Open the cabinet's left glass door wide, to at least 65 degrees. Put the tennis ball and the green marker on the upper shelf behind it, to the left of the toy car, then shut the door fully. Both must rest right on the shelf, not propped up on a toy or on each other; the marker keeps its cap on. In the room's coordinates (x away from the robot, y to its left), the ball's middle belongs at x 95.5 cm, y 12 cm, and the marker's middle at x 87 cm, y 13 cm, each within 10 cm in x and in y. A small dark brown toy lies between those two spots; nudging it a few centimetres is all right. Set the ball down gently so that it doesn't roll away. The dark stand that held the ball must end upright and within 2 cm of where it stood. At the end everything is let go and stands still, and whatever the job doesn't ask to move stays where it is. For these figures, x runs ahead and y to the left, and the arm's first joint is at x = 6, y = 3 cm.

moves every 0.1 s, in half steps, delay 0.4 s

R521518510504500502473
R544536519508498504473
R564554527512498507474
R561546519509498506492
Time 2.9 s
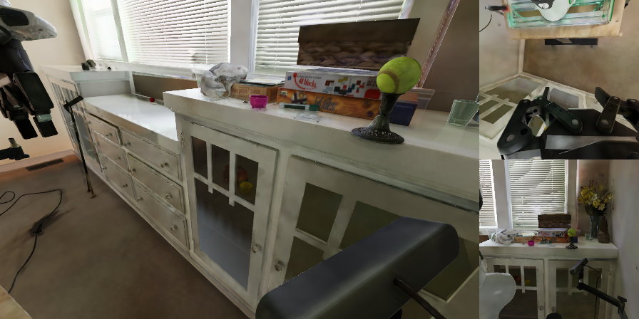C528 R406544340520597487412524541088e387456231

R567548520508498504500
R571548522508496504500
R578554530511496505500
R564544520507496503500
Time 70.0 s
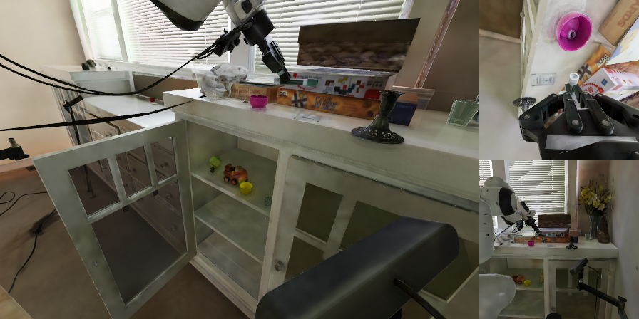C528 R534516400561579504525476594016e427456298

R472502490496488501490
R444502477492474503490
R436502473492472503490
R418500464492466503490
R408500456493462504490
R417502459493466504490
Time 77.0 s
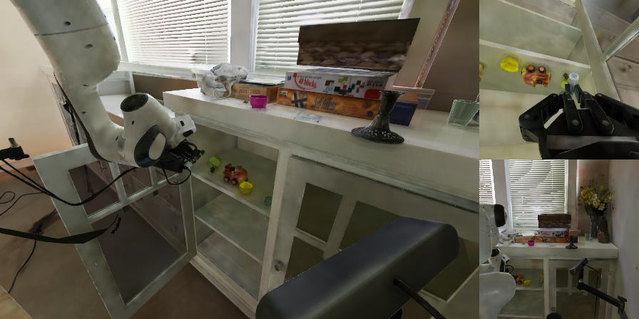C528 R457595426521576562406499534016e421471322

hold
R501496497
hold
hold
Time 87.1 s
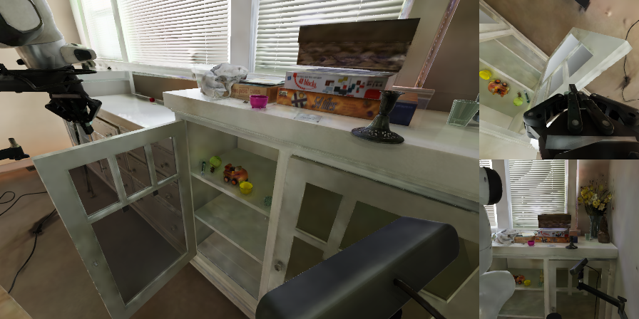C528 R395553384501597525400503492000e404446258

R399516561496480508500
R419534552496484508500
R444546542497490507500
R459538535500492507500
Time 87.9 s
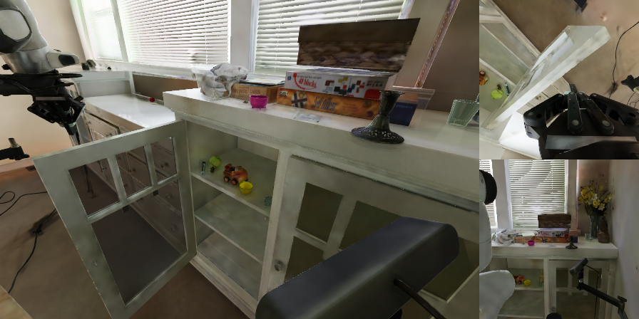C528 R378558390497597523402502479000e402446269

R480524521
R481520522
R481520522
R483522521
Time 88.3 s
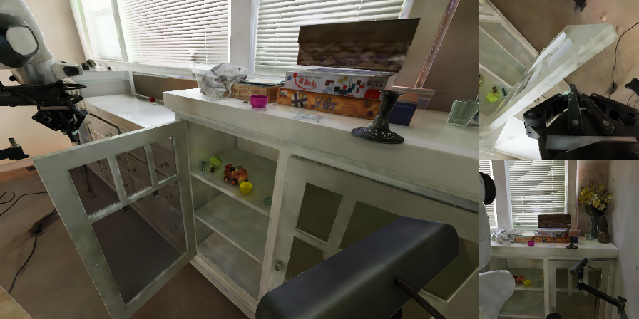C528 R377564390496597523402501479000e402447273

R483522521
R484522523
R484520523
R482514524
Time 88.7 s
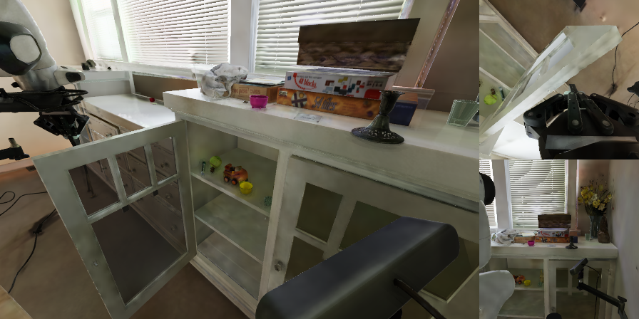C528 R378567390496597523402501479000e402447275

R482508524
R482504524
R482502524
R482500524
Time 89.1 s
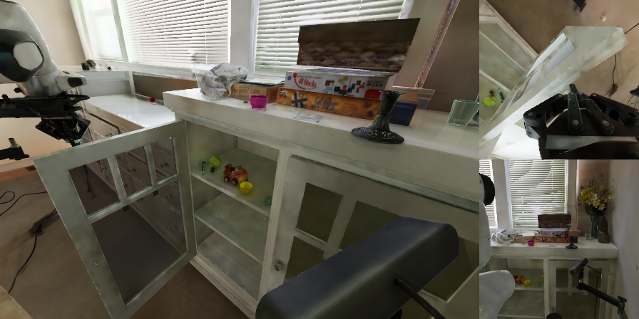C528 R378569389496597523402500480000e402447277

R482502524
R482502524
R485500520
R490500517
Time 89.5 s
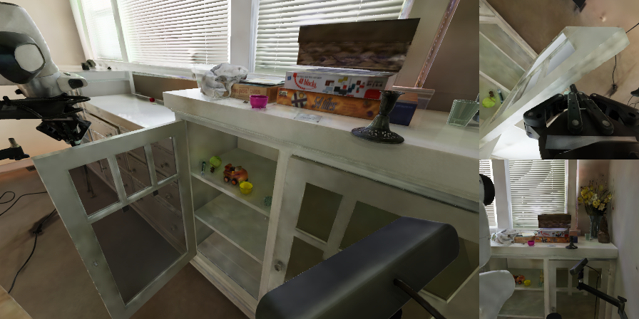C528 R378570389496597523402500480000e402447277

R493498512
R499498506
hold
R499498496
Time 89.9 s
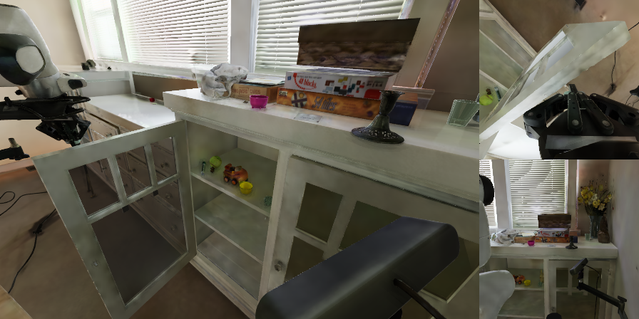C528 R376570391495597523403500478000e402447279

R500498493
R500498493
R501498494
R501498494
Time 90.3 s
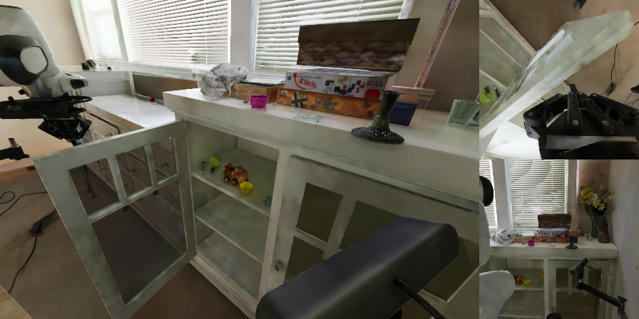C528 R376570393494597524403500477000e402448281

R501498494
R501498494
R501496494
R499496496
R511496488500504500500
R523496480502506499500
R534496472502508499500
R543496464503510501500
R555494453503512501500
R564492448503514501500
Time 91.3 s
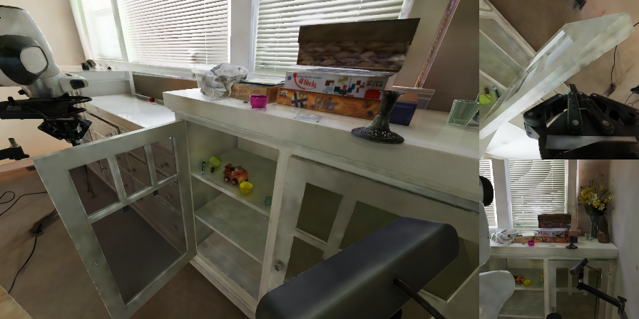C528 R376571393494597523403500477000e402448280

R579492442504516499500
R590494437504518499500
R590494440504518499500
R592494440504520499500
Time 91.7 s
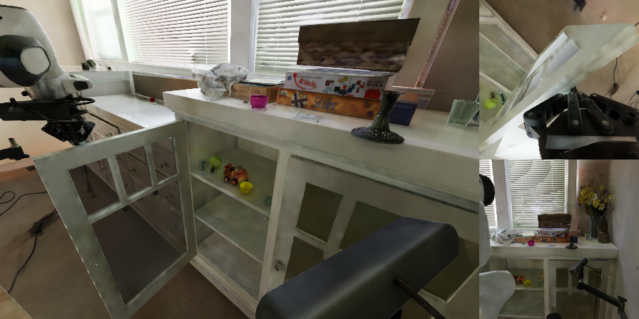C528 R381571390495597522402500482000e403447278

R593494445504520499500
R594494446504522499500
R569494459506516501500
R571494462506518501500
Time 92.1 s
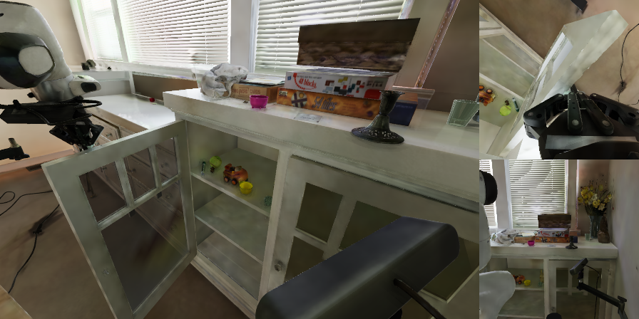C528 R392571383498597522400500490000e403446270

R576494466506520501500
R588494465506524501500
R570494472504518499500
R574494474504520499500
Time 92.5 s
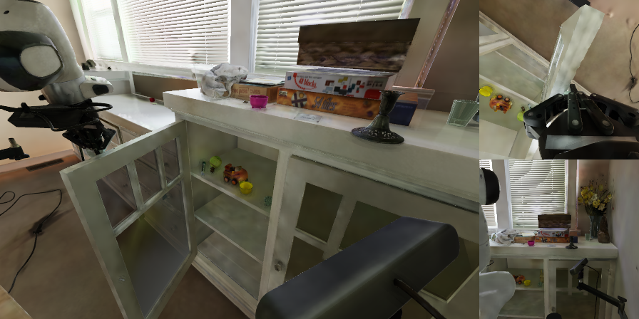C528 R405571377501597522400500501000e403446264

R580494475504520499500
R591494475504524499500
R573494480504518499500
R577494482503520498500
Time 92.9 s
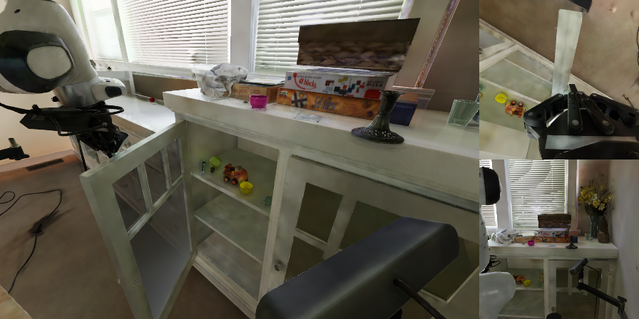C528 R415571374502597522400500510000e403446261

R582494486505520497500
R594494490504522495500
R576492495504518495500
R583494502504518495500
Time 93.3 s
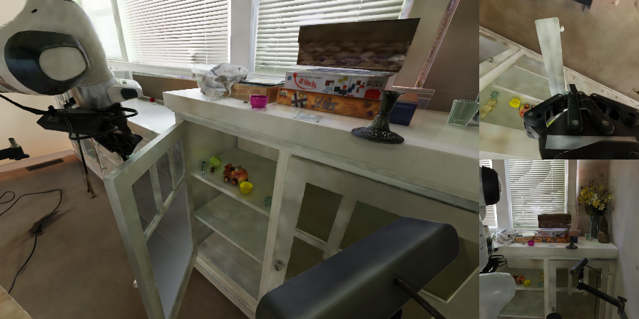C528 R427571372504597522402499521000e404446261

R589494510502518496500
R599496515502520496500
R583502516501516494500
R589508522503516493500
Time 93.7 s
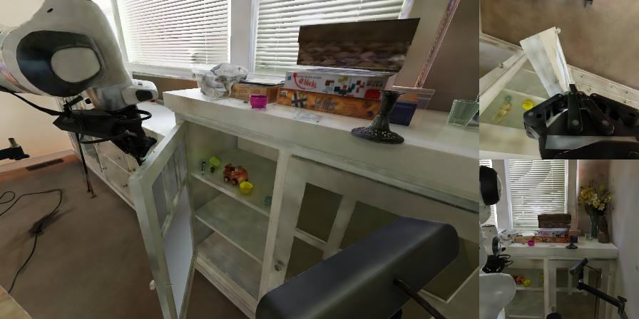C528 R438571370506597522405499531000e404446261

R594514528504516492500
R603516535507520493500
R585516530506516494500
R588518535509516492500
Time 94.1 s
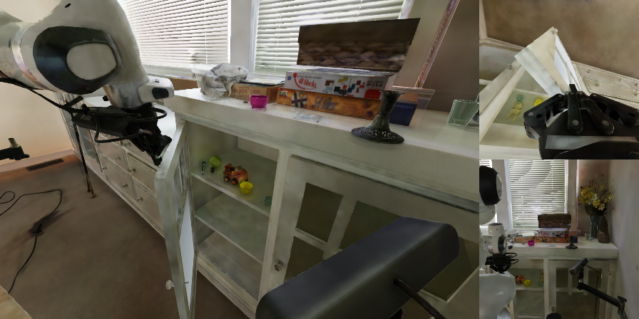C528 R448569370508597523408498539000e405446263

R592518540512514489500
R599520544515516487500
R581518537512512489500
R583520541512512489500
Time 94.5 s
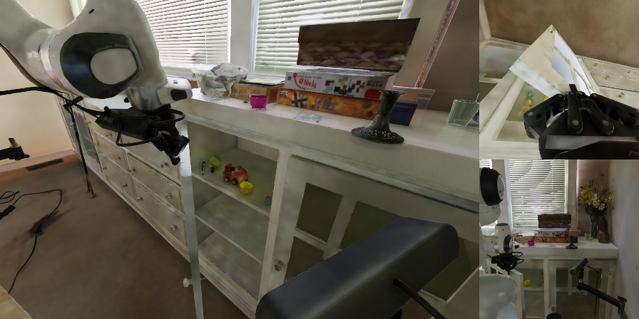C528 R459569372511596525411498545000e407446267

R587520547515512487500
R596520553517512486500
R578520544514510488500
R580522550514510488500
